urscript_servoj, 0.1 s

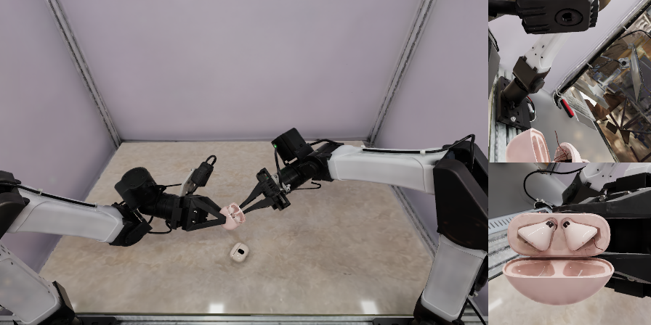R joints 42 105 77 -25 -72 -80, 198 -5 220, -50 83 -25, 69 55 47, 7. L joints -44 91 35 66 63 -53, 153 42 246, -30 -95 8, -66 27 70, 20. Camera -153 -16 674, 75 2 -67, 1 -100 -2
servoj([0.7306, 1.8282, 1.3479, -0.4302, -1.2576, -1.3949]) # right
rq_move(236) # right
servoj([-0.7709, 1.5847, 0.6068, 1.1480, 1.0943, -0.9190]) # left
rq_move(197) # left

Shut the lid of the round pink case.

servoj([0.7295, 1.8201, 1.3469, -0.4302, -1.2518, -1.3893]) # right
rq_move(235) # right
servoj([-0.7733, 1.5803, 0.6034, 1.1580, 1.0894, -0.9117]) # left
rq_move(255) # left
